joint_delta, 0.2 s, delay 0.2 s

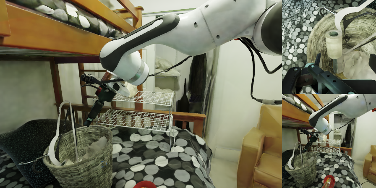R joints 41 24 -12 -92 41 133 117, 617 459 359, 11 55 -83, 94 -33 -9, 82. Camera 57 534 590, 84 -49 -22, -50 -86 0

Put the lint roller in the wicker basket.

R502506501506480505519499
